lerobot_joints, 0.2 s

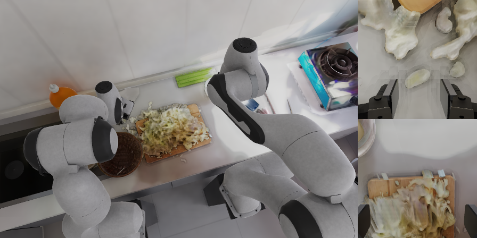R joints 1 -40 0 -152 1 113 46, 336 -270 516, 1 2 -100, -100 0 -1, 85. L joints -11 20 1 -137 -1 157 68, 490 193 238, -1 0 -100, -85 53 1, 39. Camera -44 32 1372, 36 -11 -93, -28 -96 0
{"right_j1.pos": 1.0, "right_j2.pos": -40.4, "right_j3.pos": 0.1, "right_j4.pos": -152.5, "right_j5.pos": 1.1, "right_j6.pos": 112.9, "right_j7.pos": 45.9, "right_grip.pos": 100, "left_j1.pos": -11.4, "left_j2.pos": 19.9, "left_j3.pos": 1.3, "left_j4.pos": -137.0, "left_j5.pos": -1.5, "left_j6.pos": 156.6, "left_j7.pos": 68.2, "left_grip.pos": 46}

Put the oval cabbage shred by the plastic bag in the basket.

{"right_j1.pos": 1.0, "right_j2.pos": -40.4, "right_j3.pos": 0.1, "right_j4.pos": -152.5, "right_j5.pos": 1.1, "right_j6.pos": 112.9, "right_j7.pos": 45.9, "right_grip.pos": 100, "left_j1.pos": -11.4, "left_j2.pos": 20.2, "left_j3.pos": 1.4, "left_j4.pos": -136.6, "left_j5.pos": -1.4, "left_j6.pos": 156.6, "left_j7.pos": 68.0, "left_grip.pos": 46}
